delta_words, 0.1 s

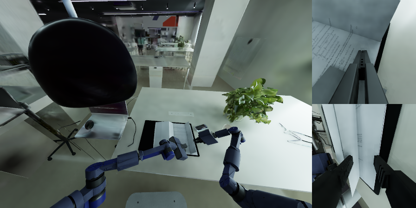R 336 716 376, -73 68 7, 68 73 -6, 32. L 227 730 311, 65 74 17, 26 0 -97, 0. Base. Camera 755, 0 63 78, 100 0 0

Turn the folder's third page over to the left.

R left 9 up 4 away 2 tipaway 1 cw 1 tipleft 8 L left 1 away 1 tipaway 0 open 1
